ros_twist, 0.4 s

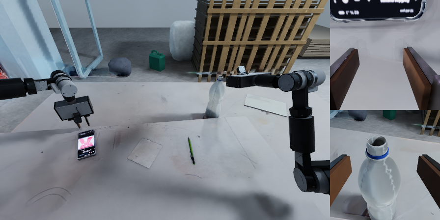R 806 -310 261, 88 22 -42, 24 -97 0, 56. L 719 425 40, 12 4 -99, -37 93 0, 38. Base. Head 0 39. Camera 128 0 621, 77 0 -63, 0 -100 0

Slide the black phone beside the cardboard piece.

right_twist: {linear: {x: 0.000, y: 0.000, z: 0.000}, angular: {x: 0.00, y: 0.00, z: 0.00}}
right_gripper: {position: 0.055}
left_twist: {linear: {x: 0.000, y: 0.001, z: -0.007}, angular: {x: 0.00, y: -0.01, z: 0.00}}
left_gripper: {position: 0.038}
cmd_vel: {linear: {x: 0.000, y: 0.000}, angular: {z: 0.000}}
head: {pan: 0.00, tilt: 0.00}
